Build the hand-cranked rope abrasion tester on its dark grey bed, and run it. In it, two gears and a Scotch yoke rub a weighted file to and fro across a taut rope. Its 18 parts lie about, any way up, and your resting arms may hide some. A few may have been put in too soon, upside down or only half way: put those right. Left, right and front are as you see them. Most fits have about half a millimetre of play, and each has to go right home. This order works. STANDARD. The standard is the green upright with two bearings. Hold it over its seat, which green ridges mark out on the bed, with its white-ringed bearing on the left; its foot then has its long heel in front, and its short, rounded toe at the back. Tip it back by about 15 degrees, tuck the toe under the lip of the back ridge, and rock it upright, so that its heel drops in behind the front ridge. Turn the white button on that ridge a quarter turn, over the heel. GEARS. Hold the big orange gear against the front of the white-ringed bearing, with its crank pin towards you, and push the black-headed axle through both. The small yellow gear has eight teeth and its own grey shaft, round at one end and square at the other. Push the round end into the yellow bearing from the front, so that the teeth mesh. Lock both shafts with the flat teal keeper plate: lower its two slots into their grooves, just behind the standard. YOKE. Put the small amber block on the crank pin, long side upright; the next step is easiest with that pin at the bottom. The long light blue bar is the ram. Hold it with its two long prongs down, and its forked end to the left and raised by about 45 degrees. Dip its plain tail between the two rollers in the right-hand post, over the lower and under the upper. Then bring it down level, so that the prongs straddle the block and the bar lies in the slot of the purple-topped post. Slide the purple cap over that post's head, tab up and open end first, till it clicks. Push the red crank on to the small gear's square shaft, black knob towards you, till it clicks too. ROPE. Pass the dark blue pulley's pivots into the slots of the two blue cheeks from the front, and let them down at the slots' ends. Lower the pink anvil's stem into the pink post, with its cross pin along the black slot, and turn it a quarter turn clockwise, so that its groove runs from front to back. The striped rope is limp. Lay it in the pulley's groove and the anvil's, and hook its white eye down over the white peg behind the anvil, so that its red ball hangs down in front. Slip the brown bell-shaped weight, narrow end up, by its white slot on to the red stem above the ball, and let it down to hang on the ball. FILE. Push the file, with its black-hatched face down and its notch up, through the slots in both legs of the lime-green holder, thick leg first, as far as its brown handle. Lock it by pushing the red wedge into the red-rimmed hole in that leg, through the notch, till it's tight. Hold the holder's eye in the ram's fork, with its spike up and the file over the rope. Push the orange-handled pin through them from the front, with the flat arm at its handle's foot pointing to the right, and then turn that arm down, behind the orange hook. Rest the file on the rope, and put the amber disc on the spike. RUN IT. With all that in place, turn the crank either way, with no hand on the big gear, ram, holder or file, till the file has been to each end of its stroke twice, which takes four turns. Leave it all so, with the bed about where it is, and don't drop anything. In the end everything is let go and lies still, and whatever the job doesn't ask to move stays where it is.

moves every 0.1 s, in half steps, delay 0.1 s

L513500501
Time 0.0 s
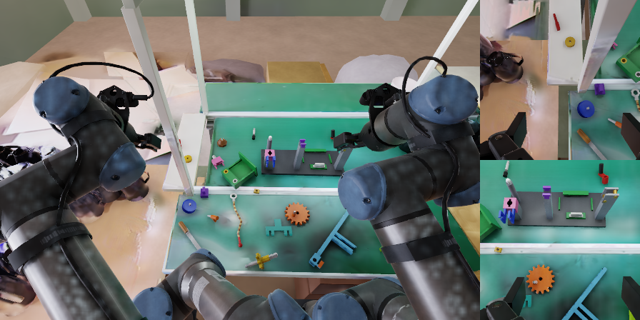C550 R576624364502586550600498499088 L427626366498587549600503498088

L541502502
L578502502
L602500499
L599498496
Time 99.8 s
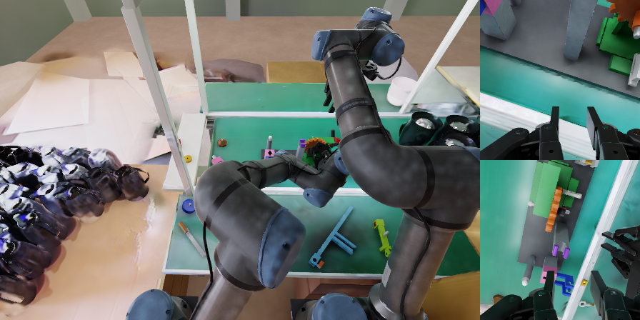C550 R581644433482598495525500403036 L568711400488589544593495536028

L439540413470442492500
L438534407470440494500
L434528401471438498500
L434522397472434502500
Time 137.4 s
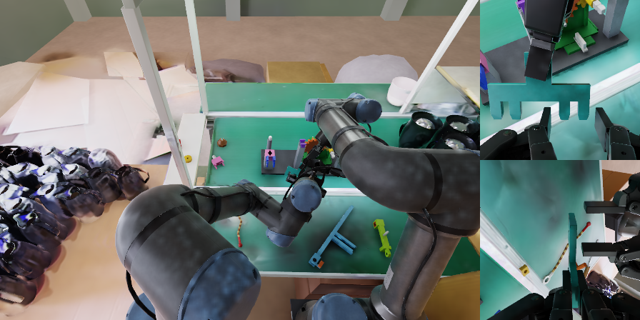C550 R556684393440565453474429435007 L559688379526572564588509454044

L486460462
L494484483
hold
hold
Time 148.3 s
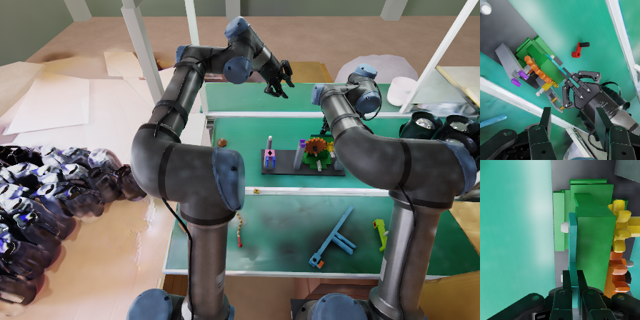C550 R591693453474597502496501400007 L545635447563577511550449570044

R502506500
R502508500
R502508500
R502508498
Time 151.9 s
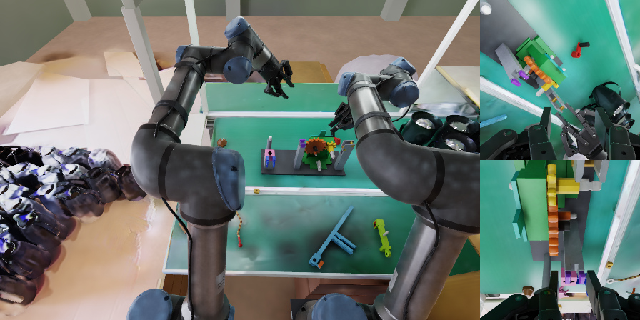C550 R590667432443582501499500400029 L545635447563577511550449570044

R498490490
hold
hold
hold
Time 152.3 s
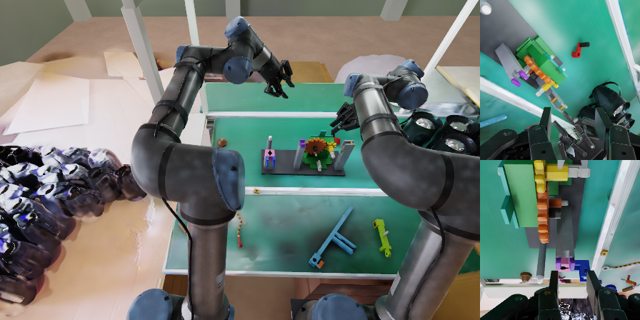C550 R590667431442581501499501400029 L545635447562578511551449569044

L500504498500502502500
L503516493503506505500
L505534483508514511500
L508552472513522516500
L506564462517530521500
L504574452517538525500
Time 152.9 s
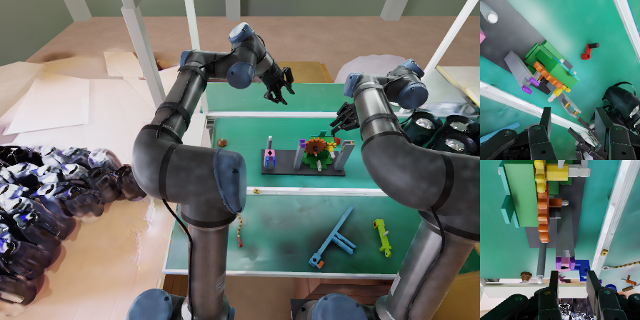C550 R590667431442581501499501400029 L545646443555583509565450557044

L503584444518544529500
L501592434521550530500
L497596429521556532500
L492600424519560533500
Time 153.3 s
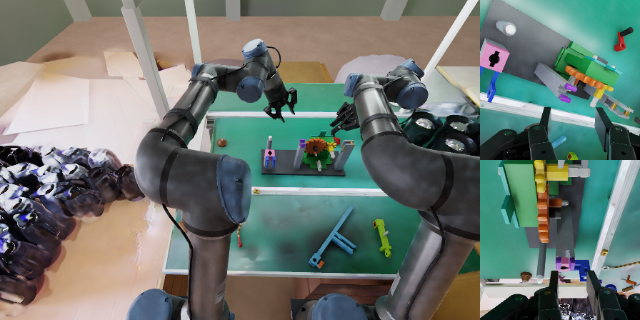C550 R590667431442581501499501400029 L545664431540591504588460527044

L487598419518564535500
L482596416517566533500
L478592415515568534500
L472586416511568532500
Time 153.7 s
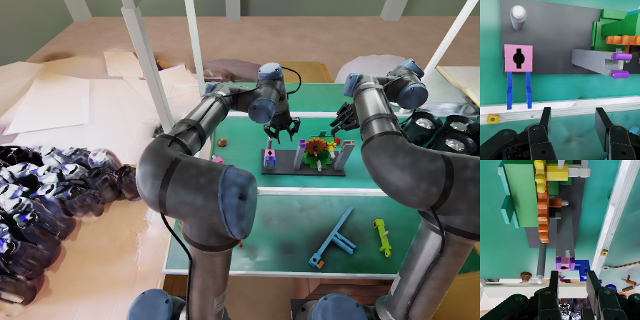C550 R590667431442581501499501400029 L542680418523597500597477490044

L471578418509568533500
L468570423506566529500
L468562427504560528500
L468552435501554524500
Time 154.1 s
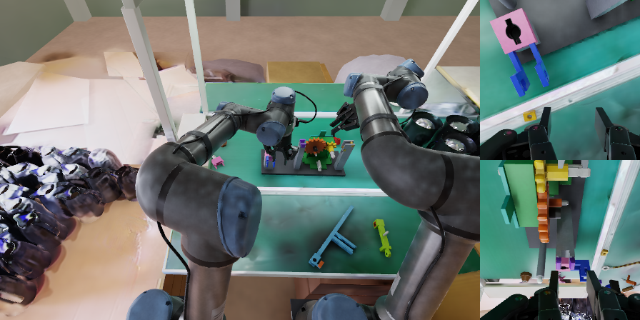C550 R590667431442581501499501400029 L535695402501600498585498448044

L472540445500546520500
L476530456501540516500
L483520467500530512500
L490510480502518508500
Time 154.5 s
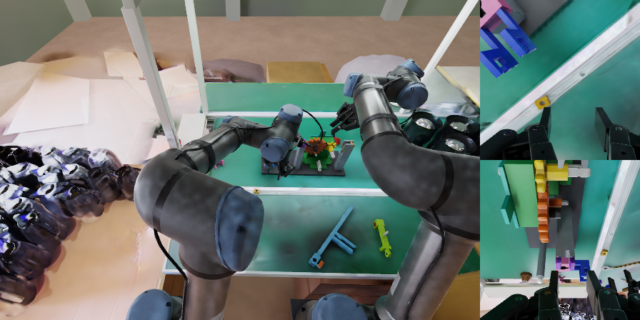C550 R590667431442581501499501400029 L531701395492600499572505430044

L496502491501508504500
hold
hold
hold
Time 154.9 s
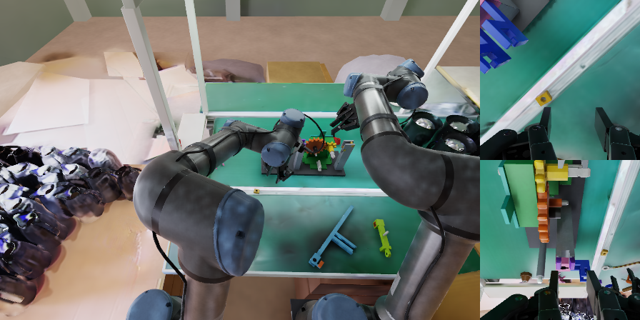C550 R590667431442581501499501400029 L530701394490599500569507428044

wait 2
L498500500500504500500
L494510501499514506500
L488520502499528513500
L484532501496542519500
L478538503493552524500
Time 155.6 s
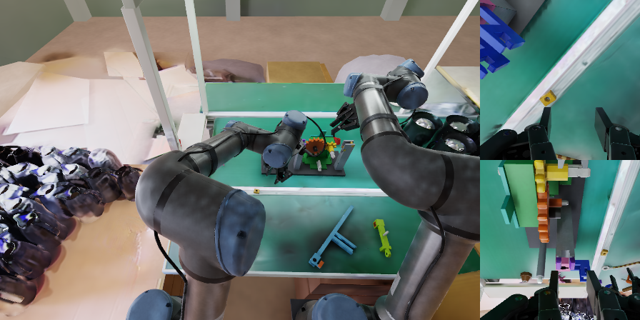C550 R590667431442581501499501400029 L528704394482598501553511416044

L476542503490560529500
L475542505486566532500
L477540505485568534500
L479536506484564532500
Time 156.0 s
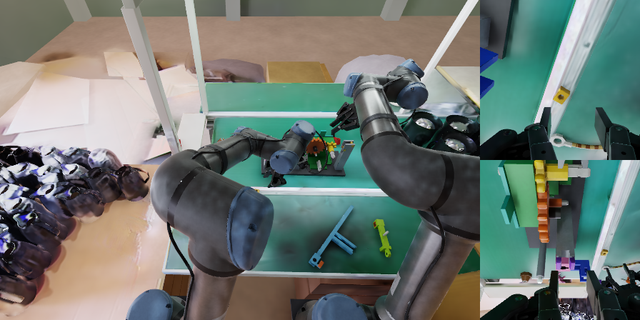C550 R590667431442581501499501400029 L524710395466594504519510402044

L483532506484558530500
L485526505485550526500
L489520504486538521500
L492514502491524514500
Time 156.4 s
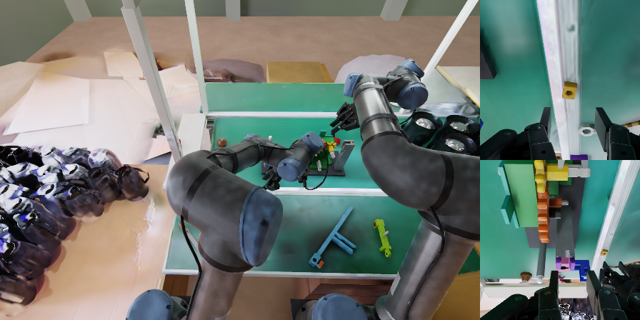C550 R590667431442581501499501400029 L521715396453588509485502401044

L498510500495510507500
L500506500
L500506500
L498506498
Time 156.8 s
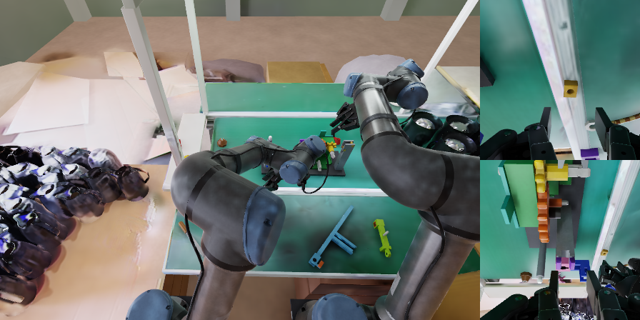C550 R590667431442581501499501400029 L521715396451586509480500402044

L498504498
hold
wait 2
L494512501500502498500
L488522502
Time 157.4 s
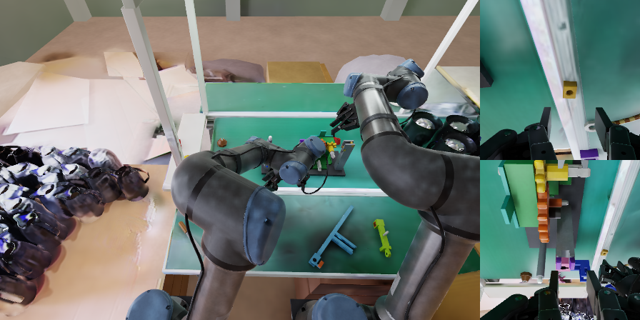C550 R590667431442581501499501400029 L521716396451586509480500402044

L484530503499504496500
L484530503499502496500
L484530503499504494500
L484528503
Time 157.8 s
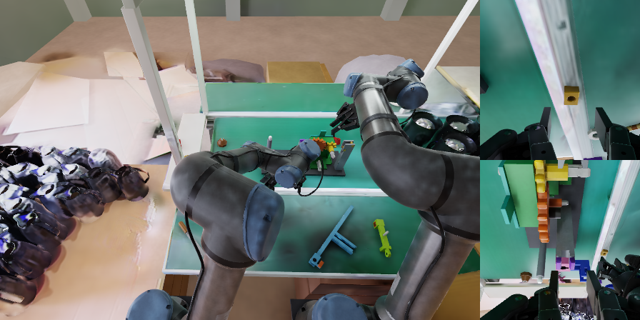C550 R590667431442581501499501400029 L518721397453588510479500402044

L486528501
L486528503
L486526503
L486524503
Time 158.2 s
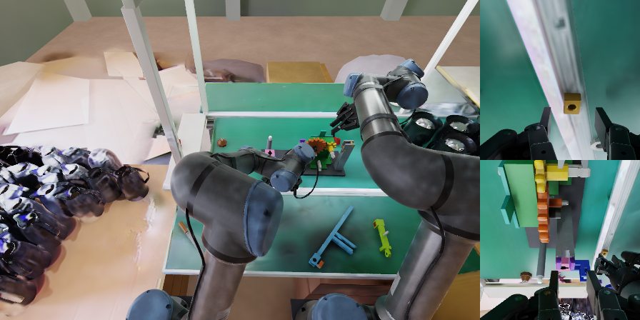C550 R590667431442581501499501400029 L515727397454588510478500402044

L488520502
L490518502
L494510501500500498460
L496504499500500498460
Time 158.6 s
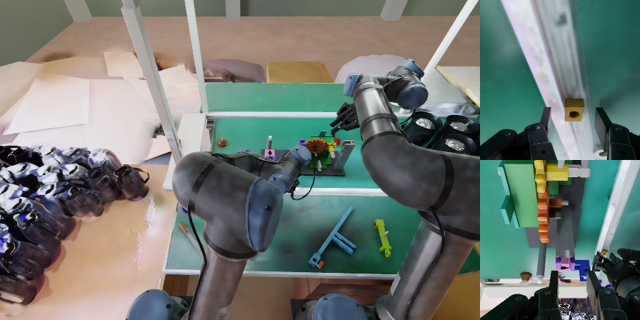C550 R590667431442581501499501400029 L514729398454588510478500402043

L498500498500500500460
L500498500500500500474
L500496502500500500482
L502498502500500500482
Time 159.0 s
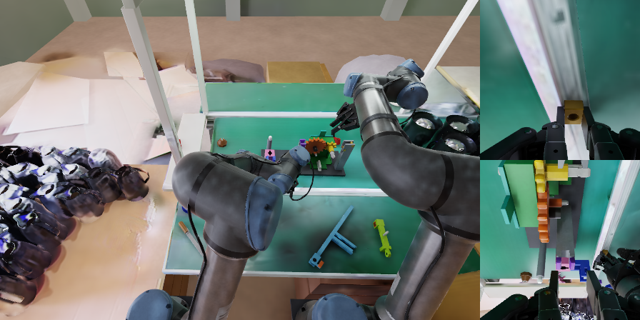C550 R590667431442581501499501400029 L514730397454588510478499402018

L500498502500500500482
hold
hold
hold
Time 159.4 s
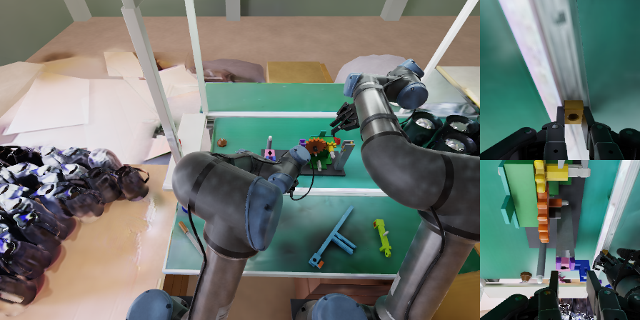C550 R590667431442581501499501400029 L514730398454588510478499402018

hold
L500482500
L500466500
L500454500
L500454500
L500470500
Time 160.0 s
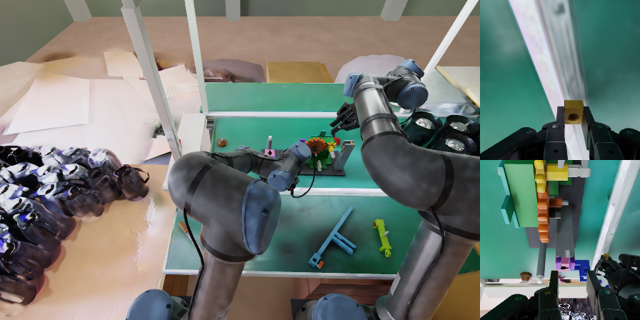C550 R590667431442581501499501400029 L514723398454588510478499402018

L500486502
hold
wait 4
R500500500504494499500
R502498502507486496500
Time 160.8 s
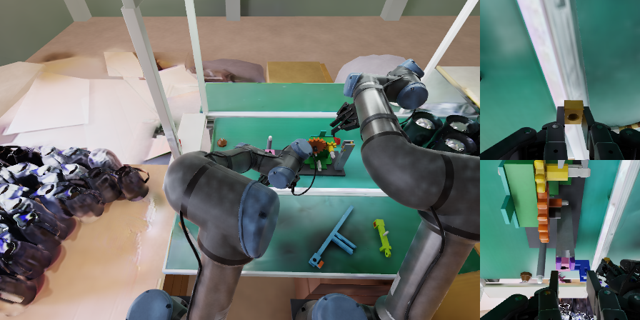C550 R590667431442581501499501400029 L514721398454588510478499402018

R504494501511476494500
R505492503515470493500
R504490501519464492500
R505490503523460491500
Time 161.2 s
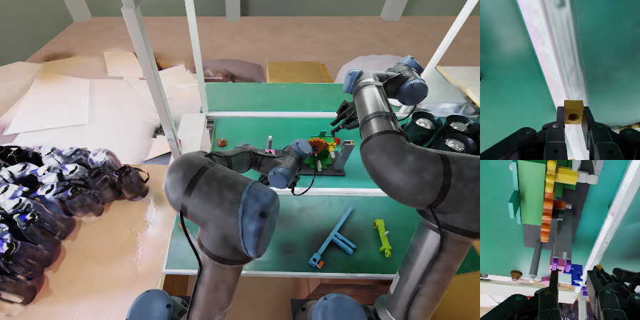C550 R592666431445584499516509402029 L514722398454588510478499402018

R507486503522454489500
R507486503524448489500
R509484502524444489500
R509484502524440489500
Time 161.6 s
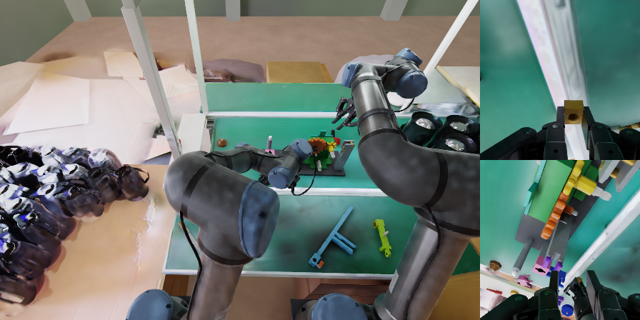C550 R593663431452588496547521414029 L514722398454588510478499402018

R511480502524438489500
R513480501524436489500
R513478501522436489500
R513478501520436490500
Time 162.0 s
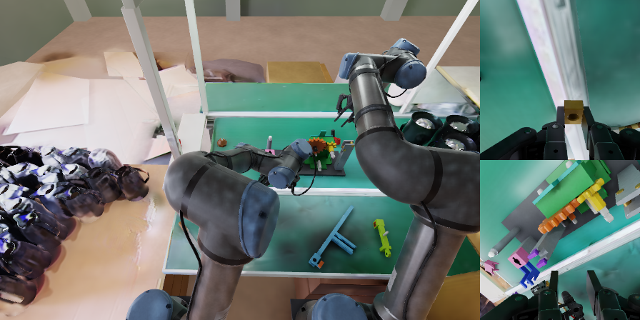C550 R596659432462592492580528447029 L514722398454588510478499402018

R510478500519436492500
R512478500519438492500
R510478500517442492500
R510480500513444493500
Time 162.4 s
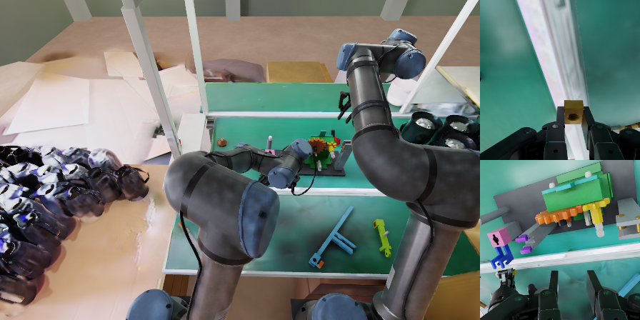C550 R598655431471595489595528484029 L514722398454588510478499402018

R508480500511448496500
R508482500509454496500
R506484501507462496500
R504486501505468497500
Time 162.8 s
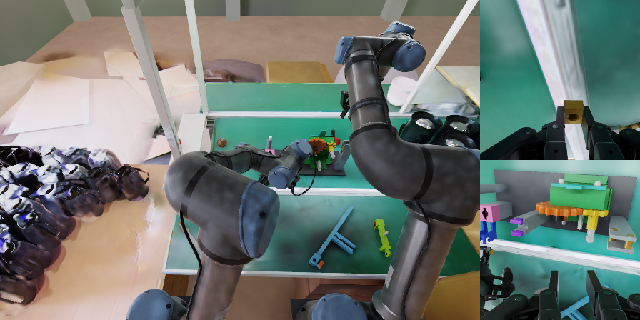C550 R600652431476596487596526510029 L514722398454588510478499402018

R502490502504476497500
R502494500504484497500
R500498500502494500500
hold
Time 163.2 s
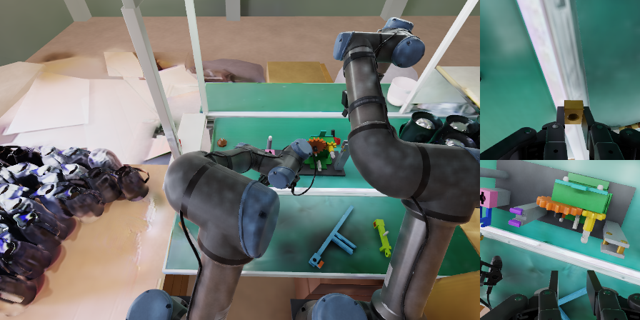C550 R601651431479597486595524521029 L514722398454588510478499402018

hold
hold
hold
L506500501506498499490
L524502505518490496490
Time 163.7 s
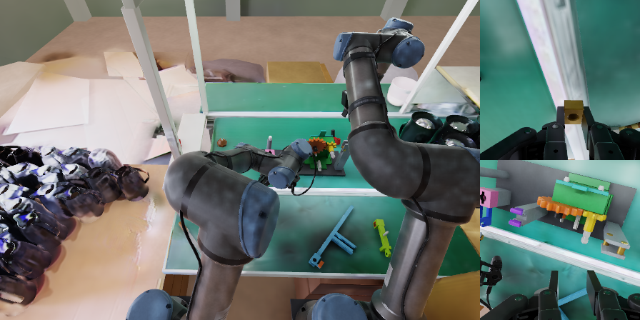C550 R601651431478597487595524521029 L514722398455588511479502402018

L549502508533480491490
L570502510546470486490
L581502506553466479490
L584500503554464476490
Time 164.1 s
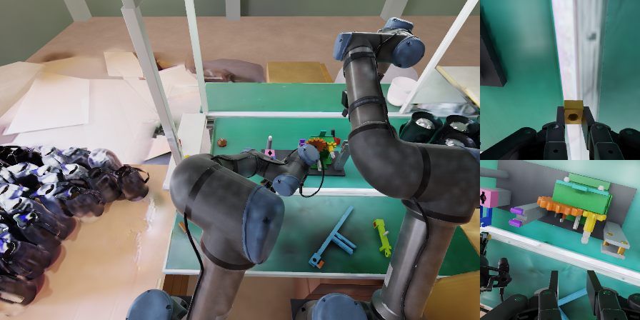C550 R601651431478597487595524521029 L526722400460587529498530405018

L581496497548466474490
L569494496538472476490
L543496493525482483490
L520500496513492493490
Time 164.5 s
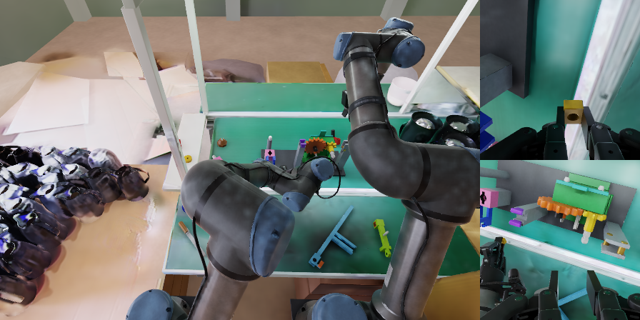C550 R601651431478597487595524521029 L537721400466584542518550415018

L504502497
hold
hold
hold
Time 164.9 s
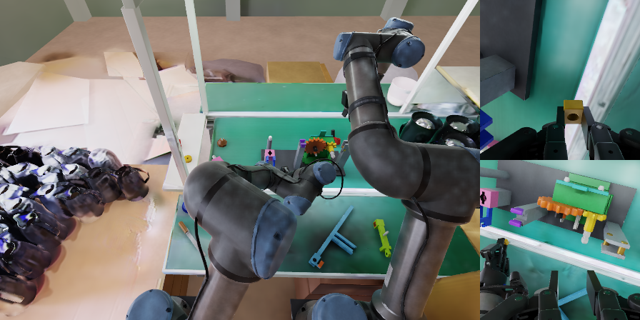C550 R601651431478597487595524521029 L538721400466584543520551416018

L507498503502498498490
L522496516511492492490
L544492536523484481490
L566490554535476472490
L583484564541468463490
L596480570547464453490
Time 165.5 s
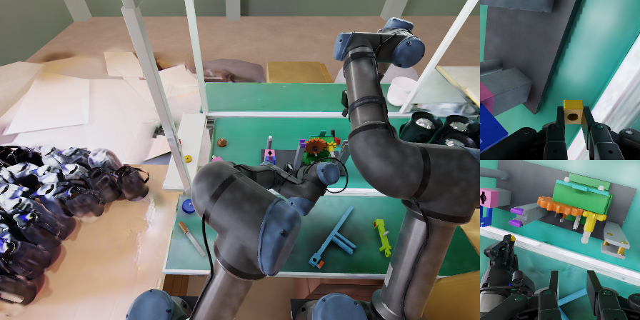C550 R601651431478597487595524521029 L548719408472580553538560430018

L603476570550460445490
L603474564550460438490
L602472556550460434490
L596472547547462433490
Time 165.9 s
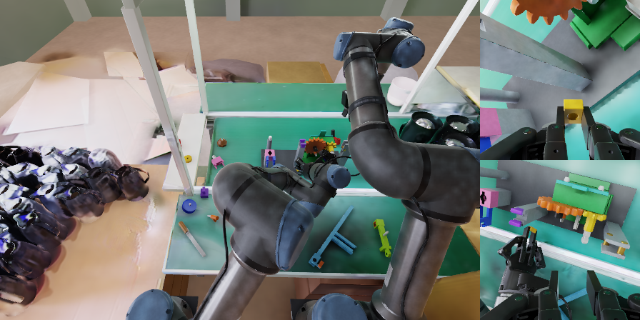C550 R601651431478597487595524521029 L568714421485566574578553468018

L587474537541466434490
L575478527534472440490
L561482518530478447490
L545486511522482459490
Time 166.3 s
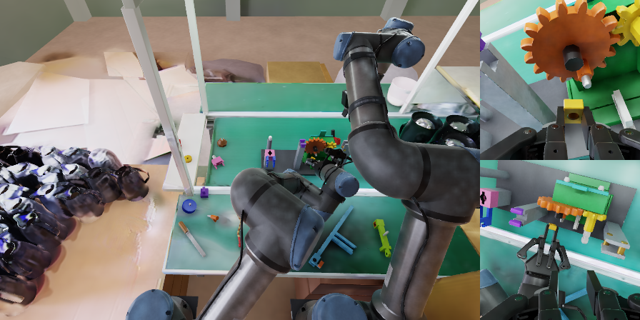C550 R601651431478597487595524521029 L580710426493554584596528490018

L527492504513490473490
L513496501506496489490
hold
hold
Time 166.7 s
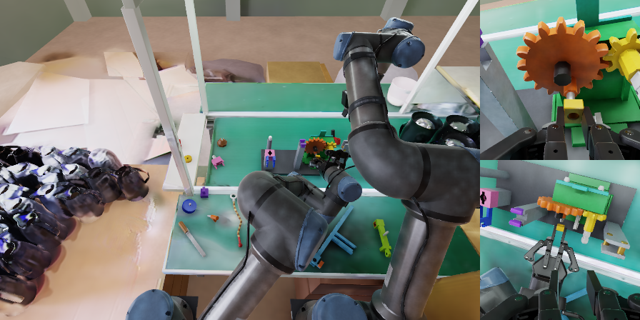C550 R601651431478597487595524521029 L584709427495549587598517496018

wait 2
L500500500502500500490
L498502502506502499490
L496502503510502498490
L496504503510502500490
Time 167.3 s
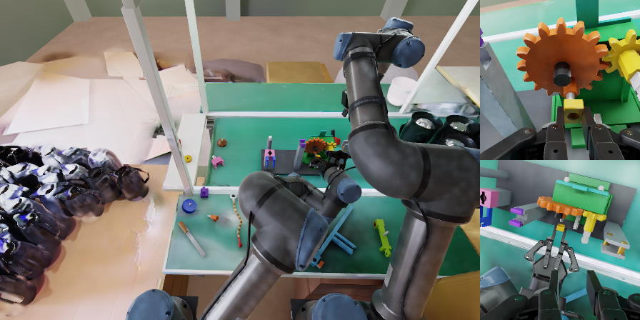C550 R601651431478597487595524521029 L584709427496546589599516496018

L496504503
L498504502
hold
hold
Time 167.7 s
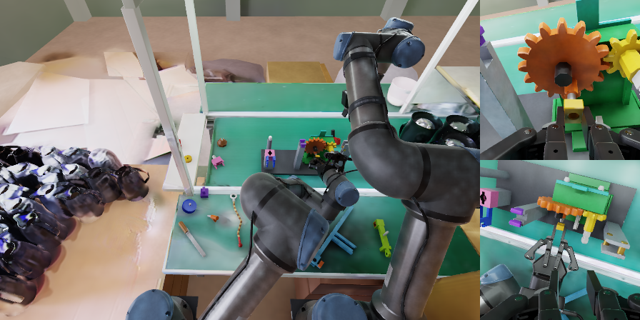C550 R601651431478597487595524521029 L583710428496544590598517496018

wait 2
L498500502
L499500504
L499500506
L499500506
L499502504
L499502504
L499502506
